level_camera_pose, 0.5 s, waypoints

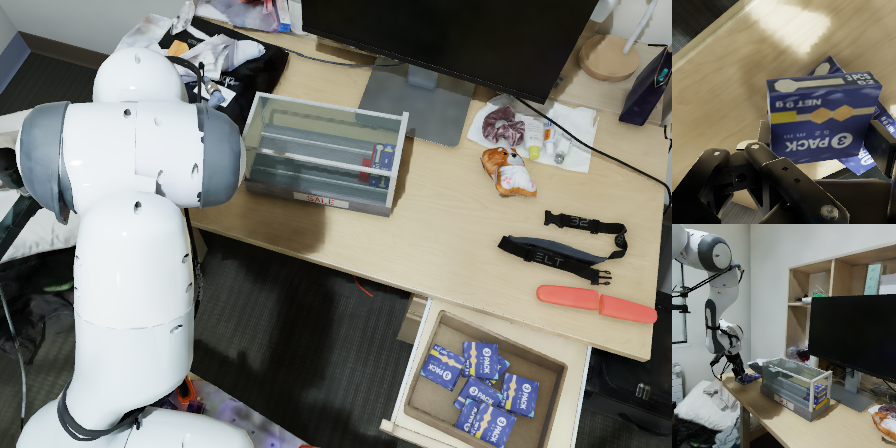R -352 1076 640, 18 92 34, -60 -17 78, 70. Camera 1122, 0 90 43, 100 0 0
R412769410518592534440483578070

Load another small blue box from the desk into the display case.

R413763408518593533439484578070
